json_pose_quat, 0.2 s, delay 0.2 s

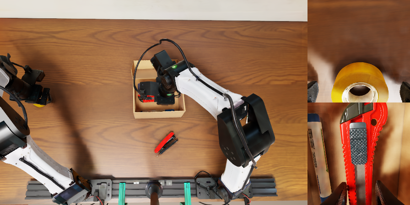R 339 -22 49, 4 20 -98, 100 4 5, 27. L 347 467 17, 5 -3 -100, -15 -99 2, 84. Camera 64 27 788, 33 -4 -94, -2 -100 3
{"right": {"position": [0.339, -0.022, 0.049], "rotation": [0.054, -0.689, -0.718, -0.085], "gripper": 0.027}, "left": {"position": [0.347, 0.467, 0.017], "rotation": [0.011, 0.997, -0.077, 0.027], "gripper": 0.084}}

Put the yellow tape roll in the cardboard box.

{"right": {"position": [0.327, -0.030, 0.028], "rotation": [0.065, -0.692, -0.717, -0.052], "gripper": 0.037}, "left": {"position": [0.346, 0.466, 0.015], "rotation": [0.011, 0.997, -0.077, 0.026], "gripper": 0.022}}
